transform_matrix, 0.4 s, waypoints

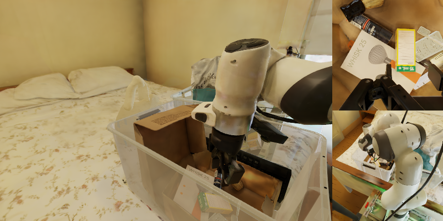R 339 430 98, 7 -7 -100, -84 53 -9, 59. Camera 176 765 449, 69 -59 -41, -66 -75 -2
matrix: -0.539 -0.840 0.069 0.339 -0.842 0.535 -0.066 0.430 0.019 -0.094 -0.995 0.098; gripper: 0.059

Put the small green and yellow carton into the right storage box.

matrix: -0.590 -0.805 0.058 0.337 -0.804 0.580 -0.132 0.429 0.073 -0.125 -0.990 -0.011; gripper: 0.058
